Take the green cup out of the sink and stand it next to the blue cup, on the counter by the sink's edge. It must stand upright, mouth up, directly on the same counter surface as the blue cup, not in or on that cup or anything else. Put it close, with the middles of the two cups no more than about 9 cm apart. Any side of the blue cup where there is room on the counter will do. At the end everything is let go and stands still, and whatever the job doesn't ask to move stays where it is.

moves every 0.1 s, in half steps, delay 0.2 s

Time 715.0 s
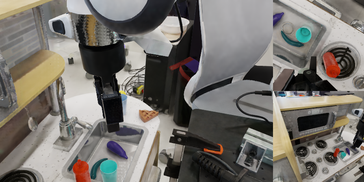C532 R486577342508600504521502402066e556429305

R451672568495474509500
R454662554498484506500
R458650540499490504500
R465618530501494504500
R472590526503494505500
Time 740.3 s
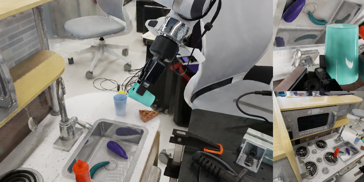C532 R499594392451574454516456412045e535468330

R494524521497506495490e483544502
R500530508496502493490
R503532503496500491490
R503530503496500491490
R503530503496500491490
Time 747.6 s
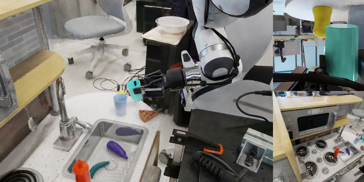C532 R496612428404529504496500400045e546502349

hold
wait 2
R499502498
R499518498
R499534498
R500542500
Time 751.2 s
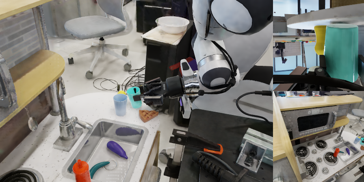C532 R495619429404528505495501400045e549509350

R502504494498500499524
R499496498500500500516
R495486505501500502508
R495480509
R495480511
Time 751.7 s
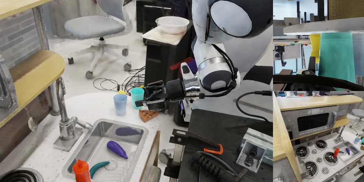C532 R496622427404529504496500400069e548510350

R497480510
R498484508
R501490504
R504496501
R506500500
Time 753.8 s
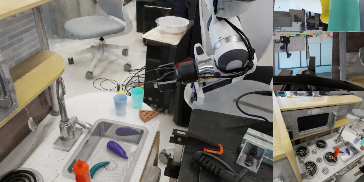C532 R505605430404527507493501400069e548497351

R497500481499492498500
R498498485501494496500
R498500491501494496500
R500500494
hold
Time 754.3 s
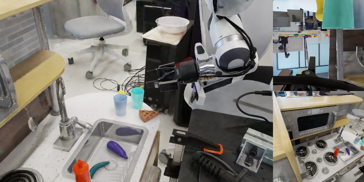C532 R506604428404527506494500400069e547496350

hold
hold
hold
hold
hold
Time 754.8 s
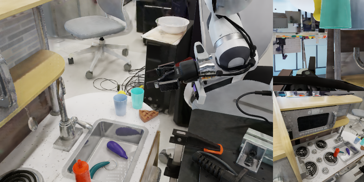C532 R505604427404529505495501400069e546495349

hold
hold
hold
hold
hold
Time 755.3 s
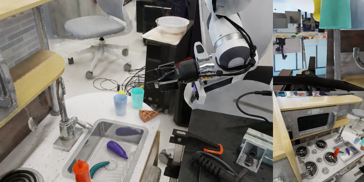C532 R505604427404529505495501400069e546495349

hold
hold
hold
hold
hold
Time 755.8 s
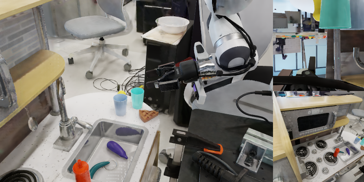C532 R505604427404529505495501400069e546495349

hold
hold
hold
hold
hold
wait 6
done
